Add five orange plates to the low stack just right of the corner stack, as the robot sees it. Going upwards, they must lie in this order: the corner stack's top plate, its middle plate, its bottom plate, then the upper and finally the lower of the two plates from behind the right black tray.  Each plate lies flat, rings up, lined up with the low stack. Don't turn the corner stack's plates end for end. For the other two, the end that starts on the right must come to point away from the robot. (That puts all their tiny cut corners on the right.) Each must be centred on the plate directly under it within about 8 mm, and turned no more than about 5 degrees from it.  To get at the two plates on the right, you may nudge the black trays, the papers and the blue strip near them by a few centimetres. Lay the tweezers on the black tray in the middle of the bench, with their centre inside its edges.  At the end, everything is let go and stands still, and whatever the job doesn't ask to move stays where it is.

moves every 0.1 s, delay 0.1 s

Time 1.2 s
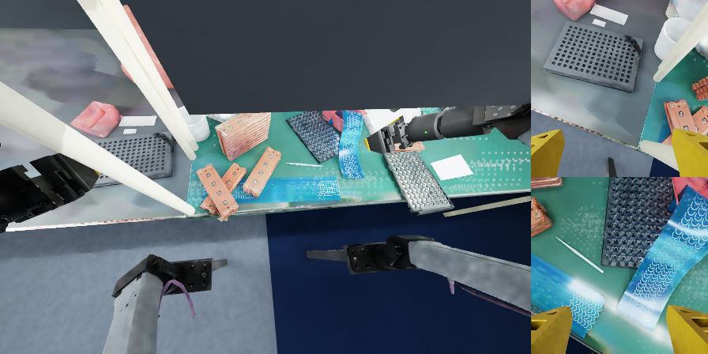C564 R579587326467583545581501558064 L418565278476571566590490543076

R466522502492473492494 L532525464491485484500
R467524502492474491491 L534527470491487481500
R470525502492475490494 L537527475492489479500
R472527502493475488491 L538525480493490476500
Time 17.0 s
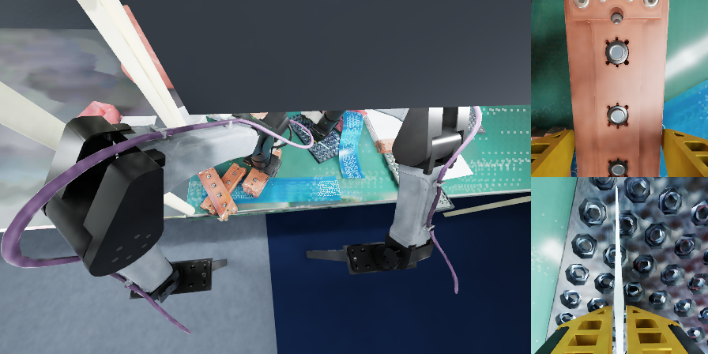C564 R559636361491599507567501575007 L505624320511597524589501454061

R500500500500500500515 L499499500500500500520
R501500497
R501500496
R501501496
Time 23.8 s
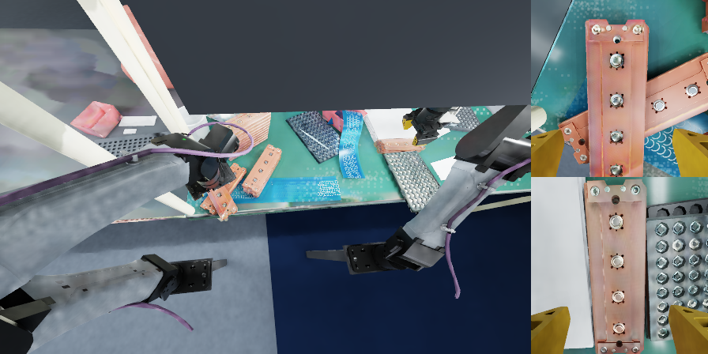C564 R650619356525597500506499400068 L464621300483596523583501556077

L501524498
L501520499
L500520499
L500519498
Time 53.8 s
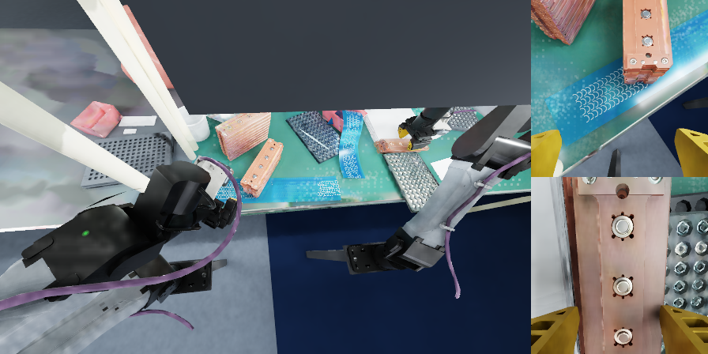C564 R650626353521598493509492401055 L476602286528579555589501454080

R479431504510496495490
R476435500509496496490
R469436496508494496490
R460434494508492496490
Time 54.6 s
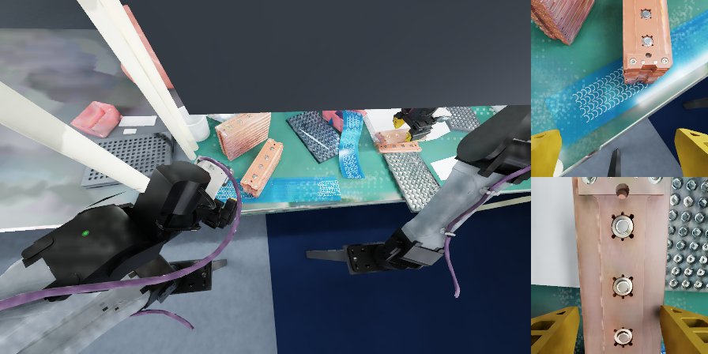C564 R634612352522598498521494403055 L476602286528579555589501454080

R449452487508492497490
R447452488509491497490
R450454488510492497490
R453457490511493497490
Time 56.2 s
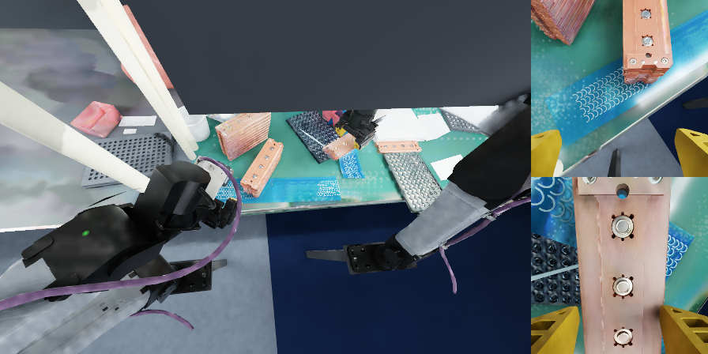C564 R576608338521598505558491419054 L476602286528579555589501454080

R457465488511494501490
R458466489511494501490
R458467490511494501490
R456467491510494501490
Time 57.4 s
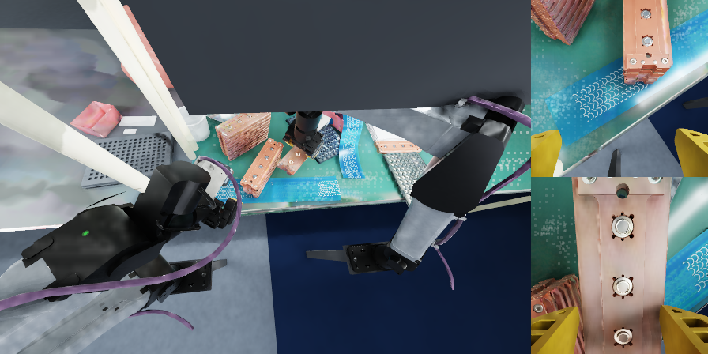C564 R533609328516598515579496439054 L476602286528579555589501454080

R457476489507493502490
R458476488507493501490
R471474491507496501490
R475474491507496501490
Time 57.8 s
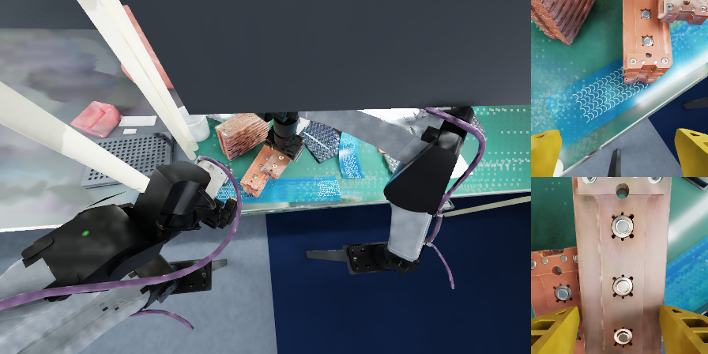C564 R519610326513598517584498446054 L476602286528579555589501454080

R479473491506496501490
R477472493507496502490
R481473493507497502490
R484474491506497501490
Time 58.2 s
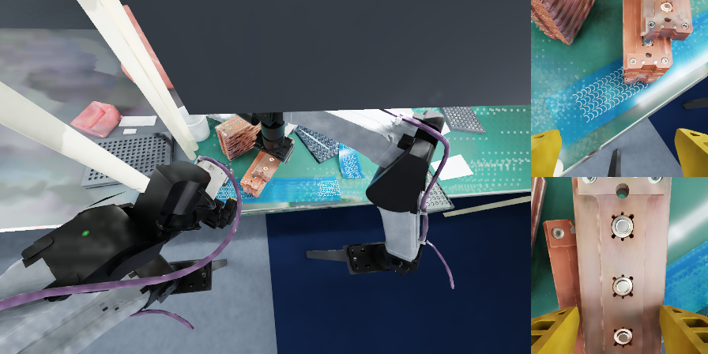C564 R512611324512598518587499450055 L476602286528579555589501454080

R486474492505498501490
R485475493506498501490
R486476492506498501490
R488476491505498502490
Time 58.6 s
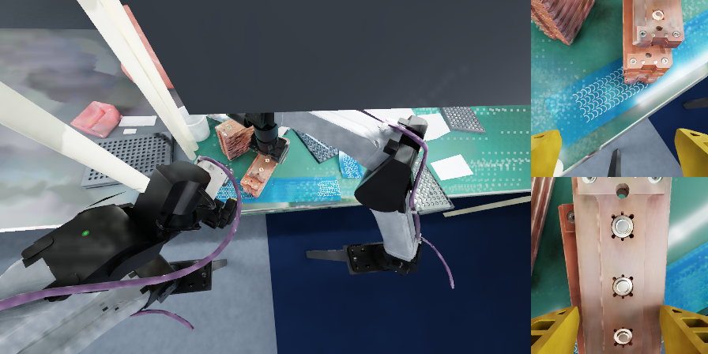C564 R509611324513597519588498452055 L476602286528579555589501454080

R488478491505498502490
R488480492504498502490
R488483491504498502490
R487483491504498502490
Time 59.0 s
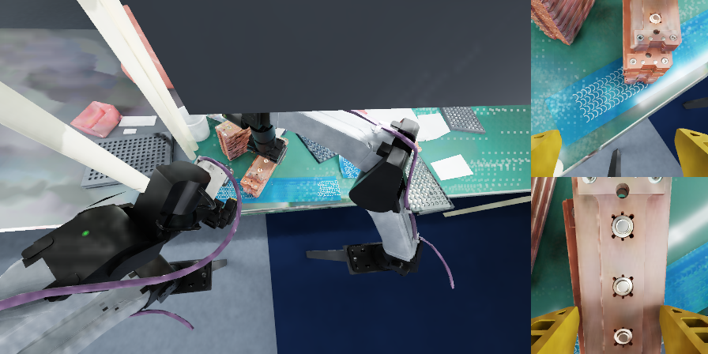C564 R508612323514597519588497452055 L476602286528579555589501454080

R488483491504498503490
R488483491503498503490
R488483491503498504490
R488483491503498504490
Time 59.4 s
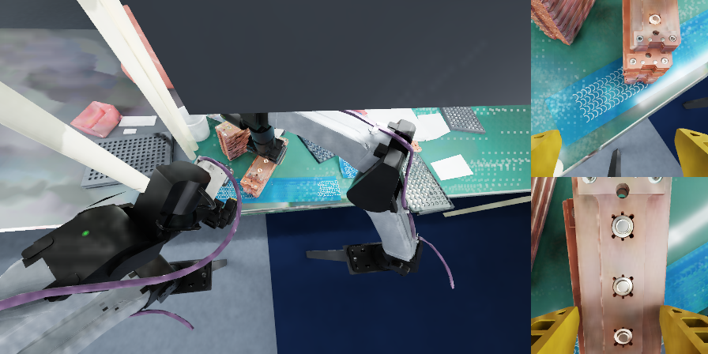C564 R508612323515597520588496452055 L476602286528579555589501454080

R488483491503498504490
R489483492503499504490
R493484495503500503490
R499488499
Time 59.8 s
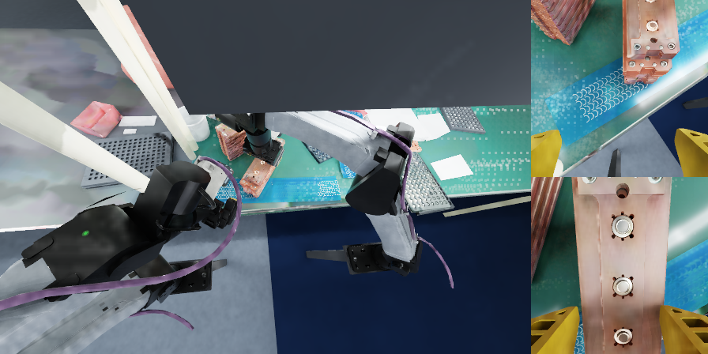C564 R504610321513597522589499455055 L476602286528579555589501454080

R505492503
R507494504
R506494503
R504494503
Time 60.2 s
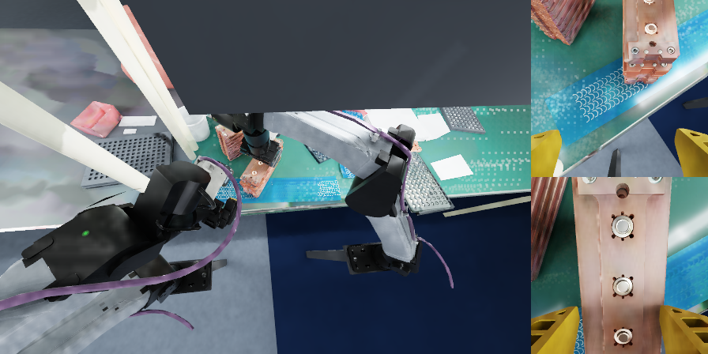C564 R503609320512597522589499455055 L476602286528579555589501454080

R503495503
R503496503
R502496504
R502497503
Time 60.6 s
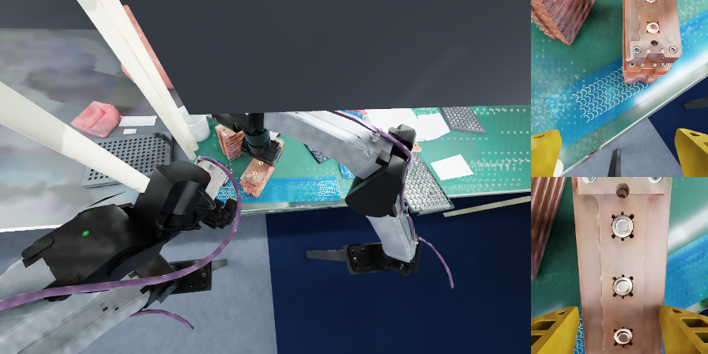C564 R504609320512597522589499454054 L476602286528579555589501454080

R502497503
R501497502
R500497501
R500497501
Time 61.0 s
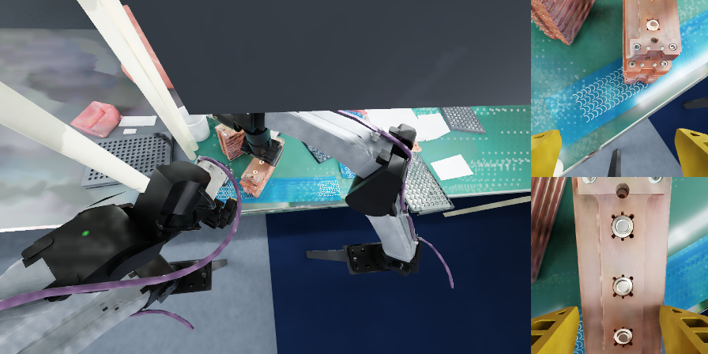C564 R504609320513597522589499454054 L476602286528579555589501454080

R500497500
R500497500
R500498500
R499497500
R499498500
R499498500
R499498500
R500498500
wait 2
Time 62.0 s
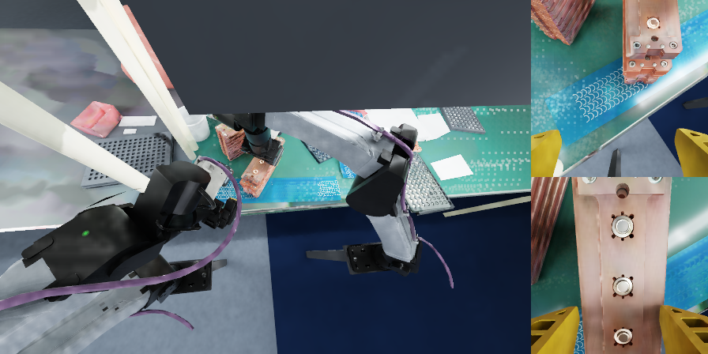C564 R504608321513597523589499454054 L476602286528579555589501454080

hold
R500503500
R500503500
R498505500
R497508501
R497510501
R497513501
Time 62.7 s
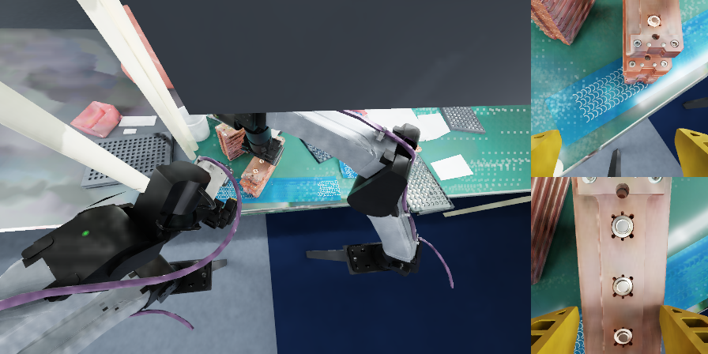C564 R504607321512597523589500454054 L476602286528579555589501454080

R498514501
R497512501499500500490
R496508501
R496505502
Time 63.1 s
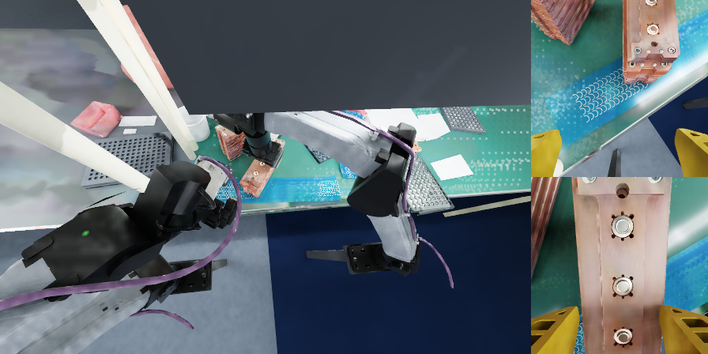C564 R505611320513597522589498454055 L476602286528579555589501454080

R496505501
R497505501
R498505500
R498505500
R498505500
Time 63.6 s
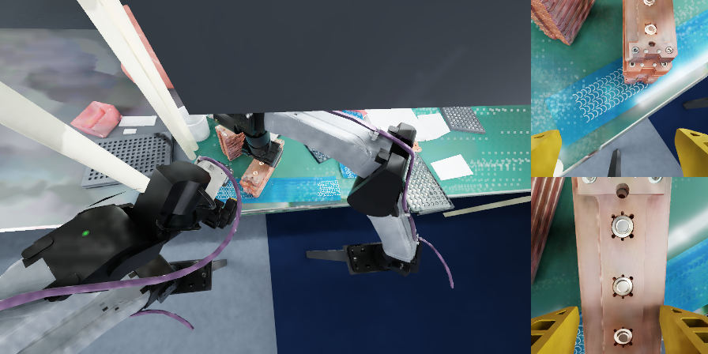C564 R504611321513597522589499454055 L476602286528579555589501454080

R498504500
R499504500
R499504500
R499504499
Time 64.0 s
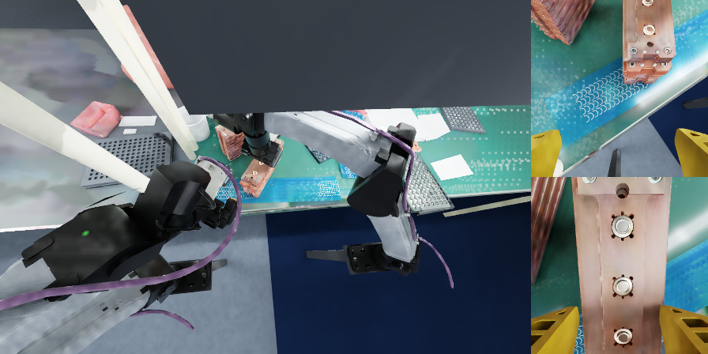C564 R504611321512597523589500454055 L476602286528579555589501454080

R500504499
R500504499
R500504499
R499503499
R500503500
R500503500
R499503500
R499503500
R499502500
R499502500
R499502500
R499502500
R499502500
R499502500
R499502500
R500502500500500499528
R499502500500500499528
R500502500500500499524
hold
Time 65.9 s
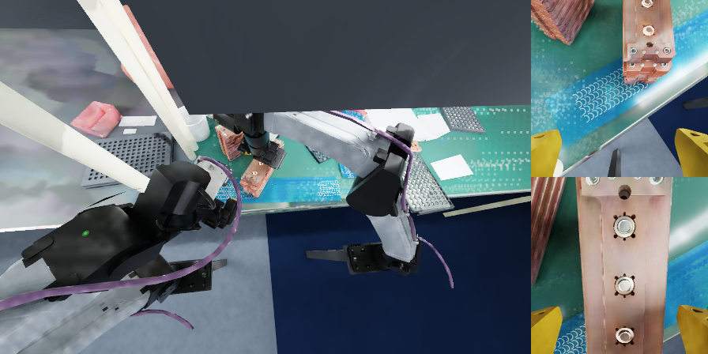C564 R503611321512597522589500454081 L476602286528579555589501454080

R502500498
R502500498
R502489498501499502500
R501477499502498504500
R505463499504498507500
R509449500505498509500
R523452503505501508500
R537461506505504506500
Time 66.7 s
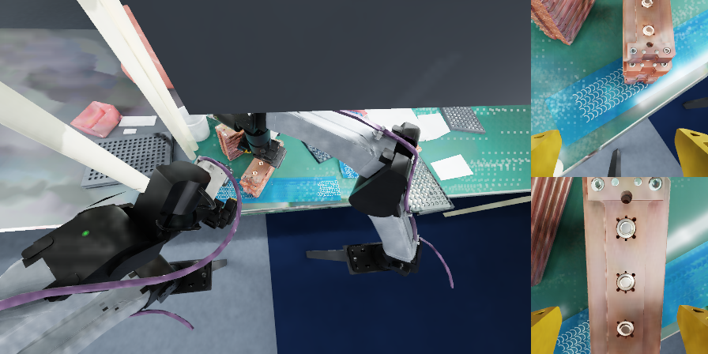C564 R504607321509597524589503454081 L476602286528579555589501454080

R547478507503506502500
R546488511503507502500
R542491512504506502493
R541490512505506502493
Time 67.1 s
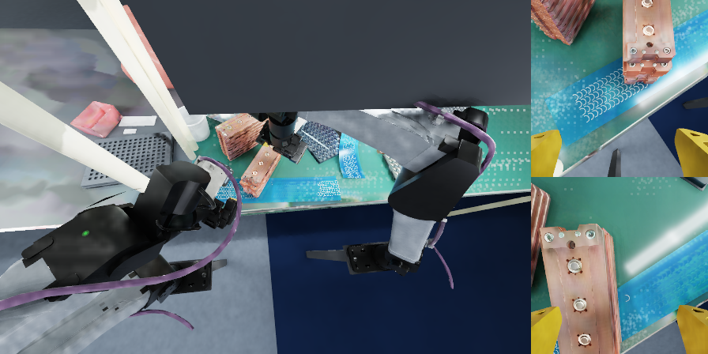C564 R519604323513597522585501448080 L476602286528579555589501454080

R541487512506506502494
R542485513507506502500
R543486513507506501500
R544488513506506500500
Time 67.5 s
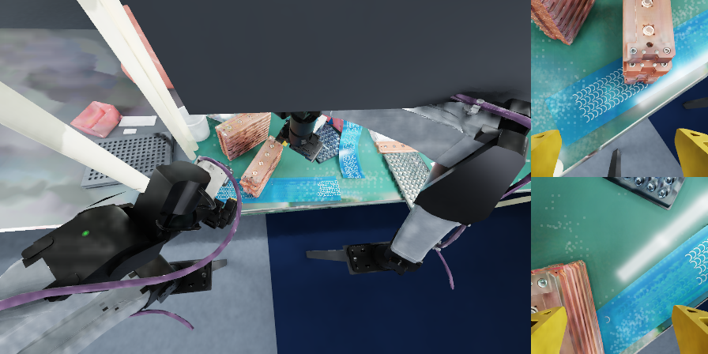C564 R531605325516597520581499441073 L476602286528579555589501454080

R545489513506506500494
R546490512506506499494
R533489509506504500500
R533488509507504500500
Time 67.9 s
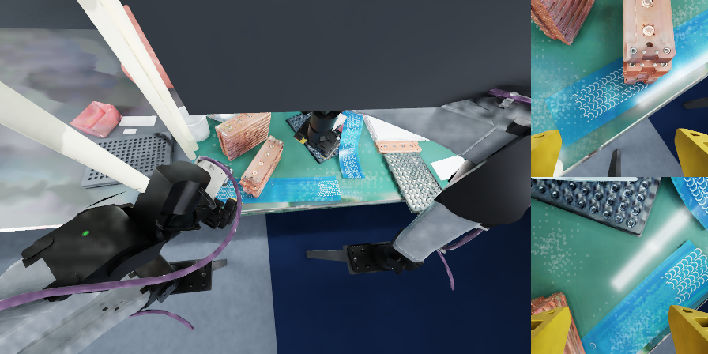C564 R546606328520596518575497433068 L476602286528579555589501454080

R536489509507504500500
R531489507506503500500
R536488509506504499495
R537488510506504499495
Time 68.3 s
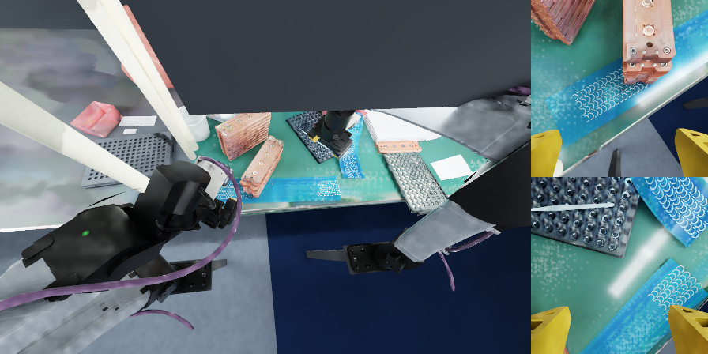C564 R556606331523596518570496429067 L476602286528579555589501454080

R531489506506503499500
R536488507506504499500
R538488508507503499500
R531488506506502499500
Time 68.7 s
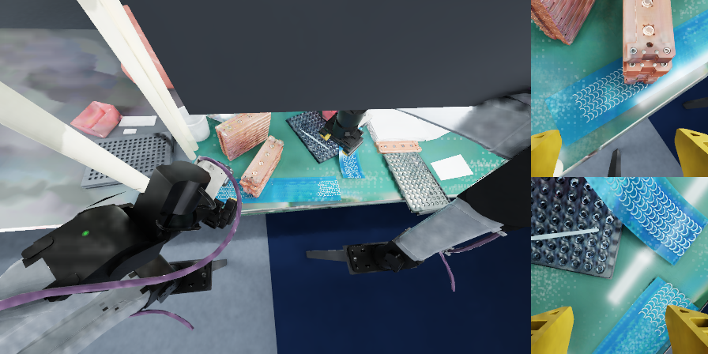C564 R566606333525596516566496425063 L476602286528579555589501454080

R536488507506503498494
R537489508507503498494
R530489506506502499500
R536488507506504498500
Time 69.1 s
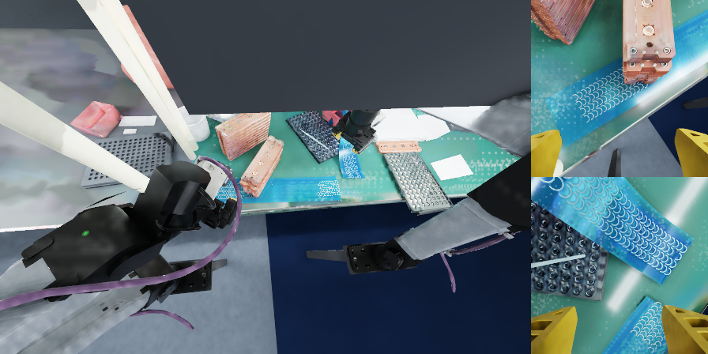C564 R576607335527595515562495421058 L476602286528579555589501454080

R538487508507504498500
R531488506507502498500
R536488506507503498495
R538488507507503498495
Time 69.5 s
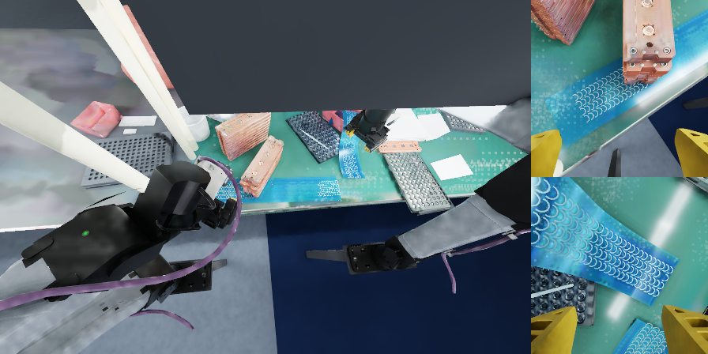C564 R586607337528595514557495418058 L476602286528579555589501454080

R531488506507502498500
R536488506506503498500
R537488507506503497500
R529487506506502497500
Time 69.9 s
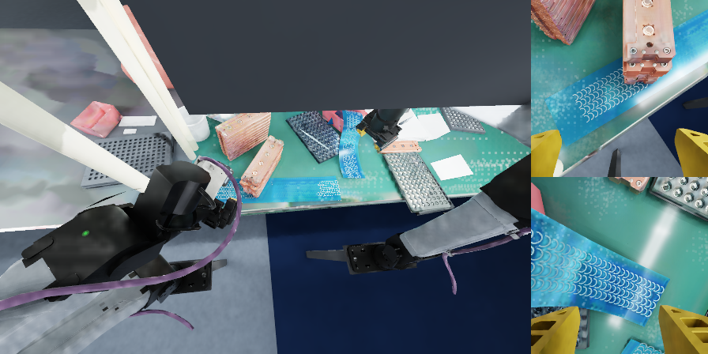C564 R596607339530595513552496415054 L476602286528579555589501454080

R535488508507503497494
R537488510507503497494
R530488509507502497500
R535489510506504497500
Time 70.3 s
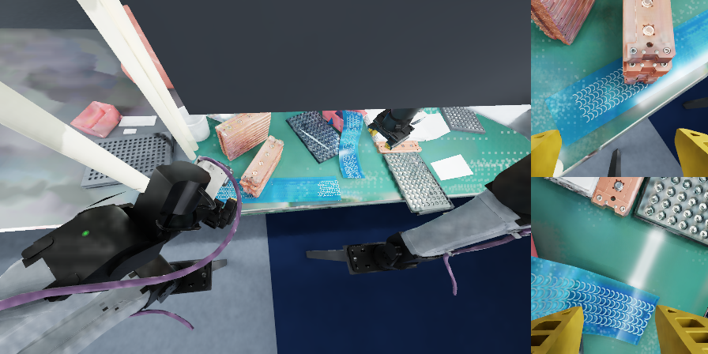C564 R606606339531594512548495413048 L476602286528579555589501454080

R537489513506504496500
R529489513506502497500
R536493514506503496495
R538497514505504496495
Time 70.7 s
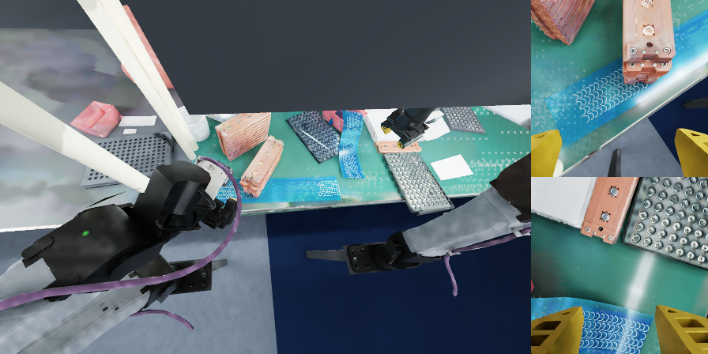C564 R617605341533594512542497409047 L476602286528579555589501454080

R531497514505503496500
R536497515505504496500
R538497515505503495500
R532496515505502496500
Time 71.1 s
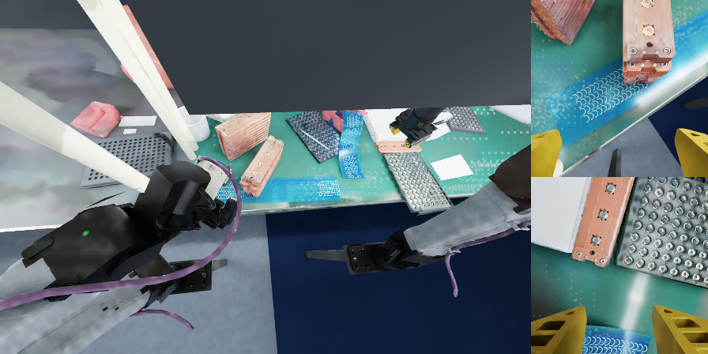C564 R625607342534594510538496407044 L476602286528579555589501454081

R537499514505504495494
R539500514505504495494
R533498514505503495500
R537501513505504495500
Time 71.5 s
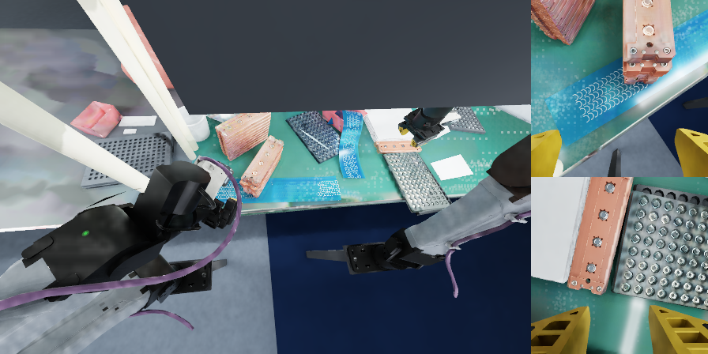C564 R635609344535593509533496406038 L476602286528579555589501454081

R540502514505504495500
R533500514505503495500
R537503513505504495495
R539504513504504494495
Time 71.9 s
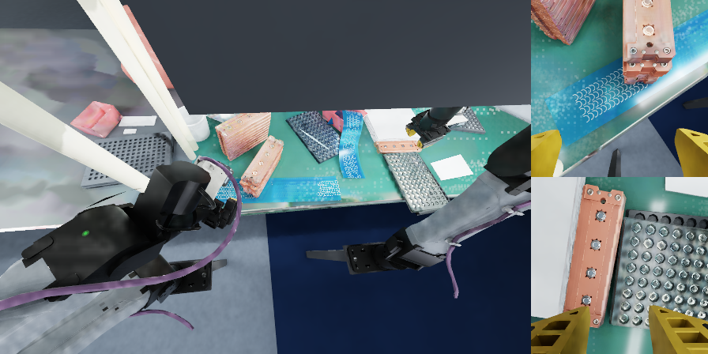C564 R646613346536593507527497404037 L476602286528579555589501454081

R533501514504503494500
R538503513504504494500
R540504512504504494500
R534501512505503494500
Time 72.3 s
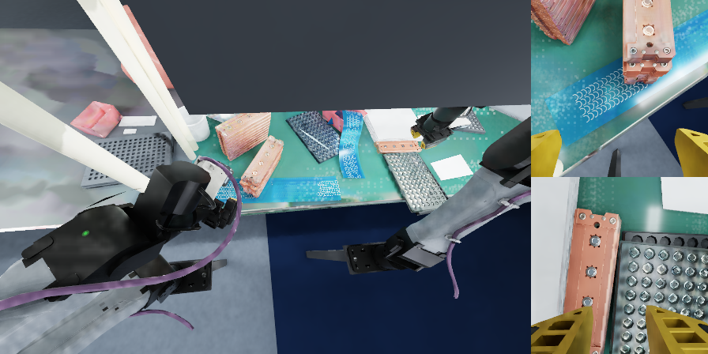C564 R655617348538592505522496403034 L476602286528579555589501454081

R538504511504504494495
R541505511504505494495
R535502513504503494500
R538504510503504494500
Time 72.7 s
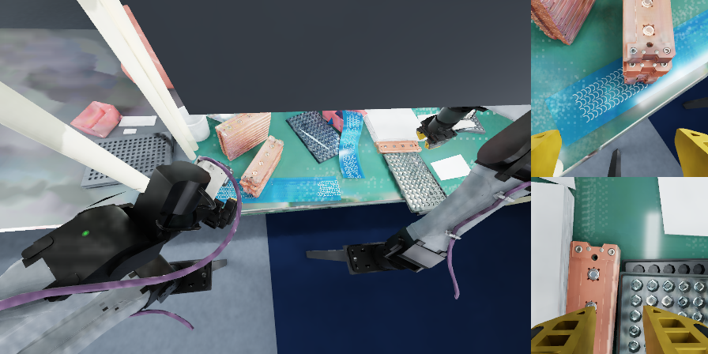C564 R665620350539592504517497401030 L476602286528579555589501454081

R541505510503505494500
R534502511503504494500
R535506507502504495495
R535508506501504495495
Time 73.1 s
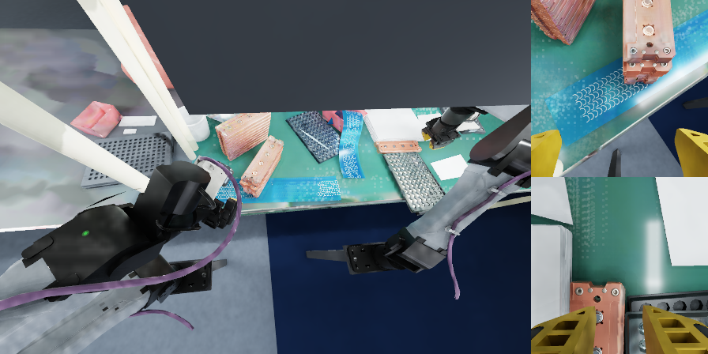C564 R674624352541591503512498401029 L476602286528579555589501454081

R529504507501503495500
R524509504501502496500
R517512501500502497500
R514508503500501496500
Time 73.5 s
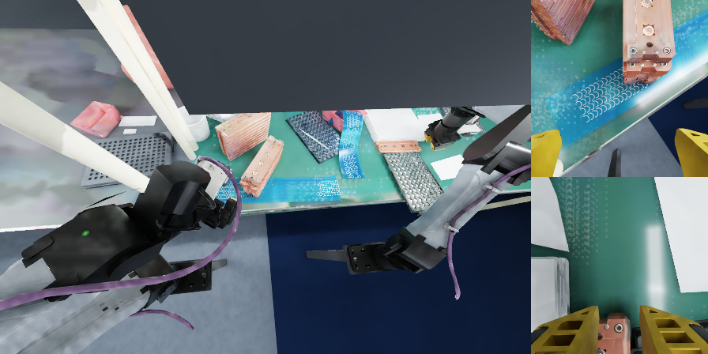C564 R681628353542591502508499400025 L476602286528579555589501454081

R513509505501501496500
R512507506502500495500
R512506507503500495500
R512506507503500495500
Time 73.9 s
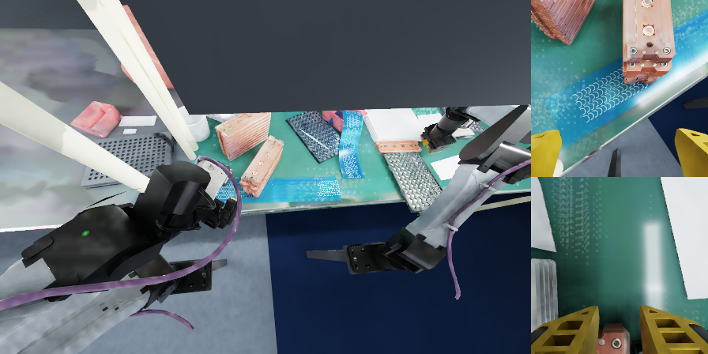C564 R682633353541591500508496400025 L476602286528579555589501454081

R511508505502500495500
R509510504501500496500
R509511503501500496500
R508511502501500497500
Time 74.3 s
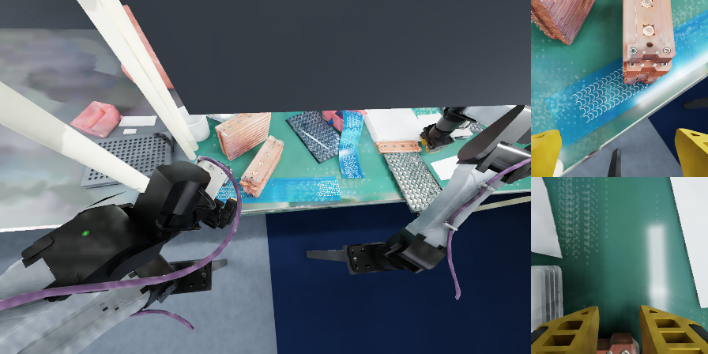C564 R683635355543590502508498400025 L476602286528579555589501454081

R507510501501500497500
R507508500500500497500
R506507499500500497500
R506506499
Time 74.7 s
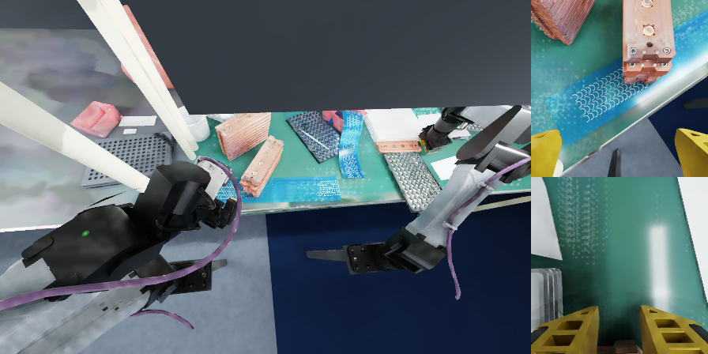C564 R683636355543590502508499400025 L476602286528579555589501454081

R506505499500500497500
R506504499
R506504499
R505504499
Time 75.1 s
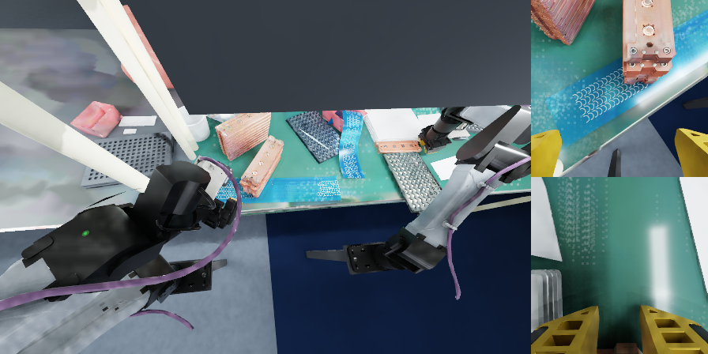C564 R683636356543590503508499400025 L476602286528579555589501454081

R504502499
R503502499
R502501499
hold
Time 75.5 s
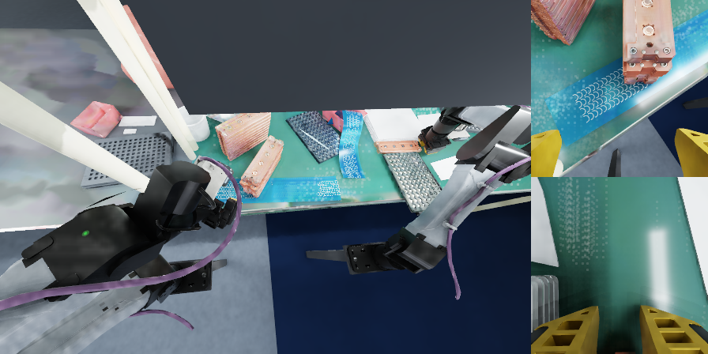C564 R685637355545589503508499400025 L476602286528579555589501454081

hold
hold
hold
R500501506500500499519
R500501511500499497519
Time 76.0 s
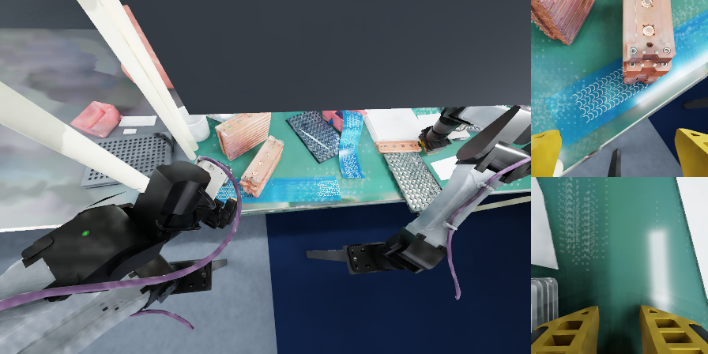C564 R685637355546589503508499400029 L476602286528579555589501454081

R503500515501499496520
R505499518502498495511
R507500519502498495515
R506501521503498495510
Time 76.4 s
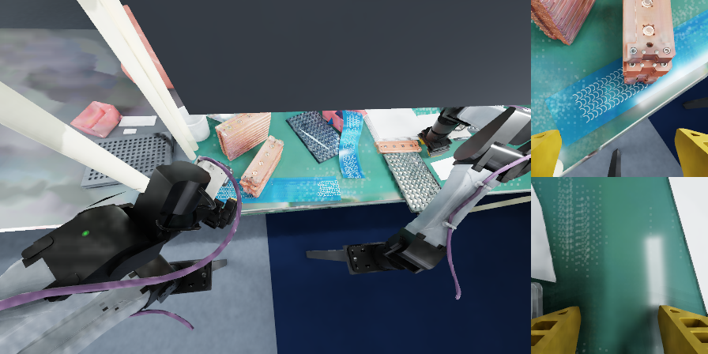C564 R688637355550587500507496400055 L476602286528579555589501454081

R506501523504498496514
R504502525505498496510
R503503526505497496514
R502504527506497496510
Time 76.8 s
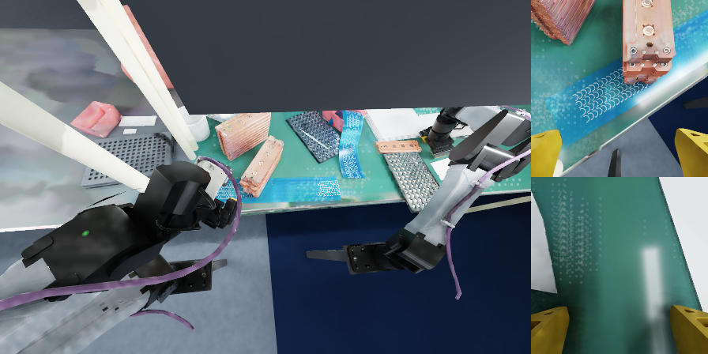C564 R692637357555583498505494400072 L476602286528579555589501454081

R498504526506496498506
R495505526507496500500
R493505525507496501500
R493505524507496501500
